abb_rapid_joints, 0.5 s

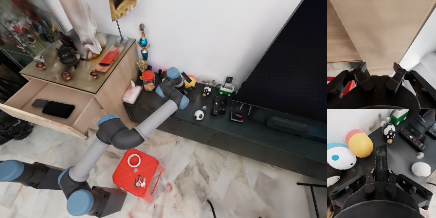R joints -207 -32 29 -113 -96 12, 891 -590 253, 32 -29 -90, -66 -75 1, 40. L joints -162 -135 146 -18 -218 87, 255 266 346, 82 -57 7, -9 0 100, 85. Camera 174 -657 1122, 50 17 -85, 32 -95 0
T_ROB_R: MoveAbsJ [-207.5,-31.6,29.4,-112.6,-96.0,12.4], vmax, fine, tool0;
T_ROB_R: g_MoveTo 39.6;
T_ROB_L: MoveAbsJ [-162.2,-134.6,145.5,-18.0,-217.5,87.2], vmax, fine, tool0;
T_ROB_L: g_MoveTo 84.9;

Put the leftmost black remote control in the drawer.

T_ROB_R: MoveAbsJ [-207.4,-32.4,30.0,-112.6,-95.7,12.0], vmax, fine, tool0;
T_ROB_R: g_MoveTo 0.0;
